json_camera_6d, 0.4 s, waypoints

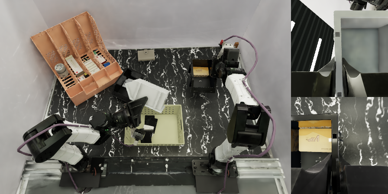R 337 -129 1008, 0 -33 95, 100 9 3, 8. L -1 14 794, 92 -32 -22, 20 -11 97, 8. Camera 984, -4 -51 -86
{"right": {"position": [0.337, -0.129, 1.008], "rotation": [0.096, -0.941, -0.325, 0.995, 0.092, 0.027], "gripper": 0.008}, "left": {"position": [-0.001, 0.014, 0.794], "rotation": [0.334, 0.942, 0.038, 0.198, -0.110, 0.974], "gripper": 0.008}}

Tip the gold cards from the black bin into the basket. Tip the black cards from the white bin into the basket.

{"right": {"position": [0.337, -0.129, 1.008], "rotation": [0.095, -0.941, -0.325, 0.995, 0.091, 0.026], "gripper": 0.000}, "left": {"position": [0.003, 0.016, 0.796], "rotation": [0.317, 0.947, 0.049, 0.197, -0.116, 0.974], "gripper": 0.000}}
